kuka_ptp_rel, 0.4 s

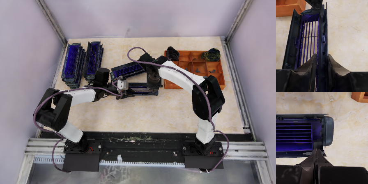R joints 42 106 87 -58 10 40, 287 -61 110, 26 4 -96, 1 -100 -4, 0. L joints -22 90 38 14 58 42, 271 50 98, 5 -95 -32, -99 -1 -13, 18. Camera -184 -40 956, 48 6 -88, 3 -100 -6

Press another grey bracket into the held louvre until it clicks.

R: PTP_REL {A1 0.02, A2 0.53, A3 0.31, A4 -0.20, A5 -0.04, A6 -0.01}
L: PTP_REL {A1 -0.02, A2 -0.06, A3 -0.14, A4 0.10, A5 -0.23, A6 0.18}
L: GRIP(0.0)
